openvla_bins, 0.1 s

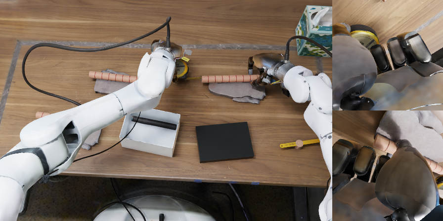R 274 -105 1257, -21 42 88, -6 90 -44, 19, tips -18 -152 238, -19 -179 239, -3 -143 149, 20 -139 146, 38 -145 136. L 18 -129 1260, 0 45 89, -7 -89 45, 68, tips -28 124 243, -29 206 244, -4 148 150, 15 150 144, 34 154 132. Camera 1114, 0 -44 -90

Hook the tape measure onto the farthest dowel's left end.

128 128 128 128 128 128 25 128 128 128 128 128 128 128 128 128 128 128 128 128 128 128 123 127 128 128 128 128 148 128 128 128 128 128 128 128 128 128 128 128 128 128 128 128
